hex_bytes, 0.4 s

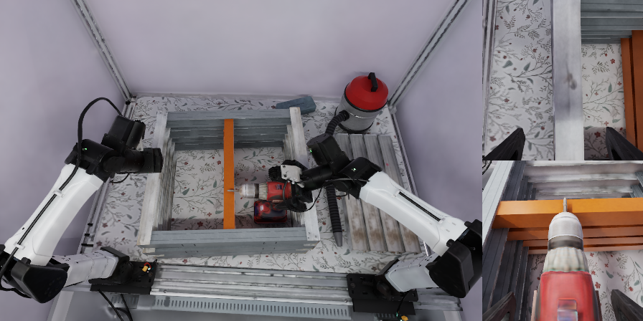R 96 737 315, -78 63 -1, -2 0 100, 94. L -278 711 395, 6 88 46, 100 -7 1, 76. Camera 955, -1 87 49, 100 1 0

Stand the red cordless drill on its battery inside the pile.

8018067F580A7FA7F49E680080080080080080037B
